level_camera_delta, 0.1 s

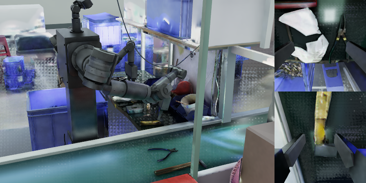R 124 817 1800, -24 97 -5, -20 0 98, 44. L -44 758 2219, 0 100 1, 34 1 -94, 80. Camera 871, 0 34 94, 100 0 0

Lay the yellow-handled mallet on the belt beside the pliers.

R496512499500500500501
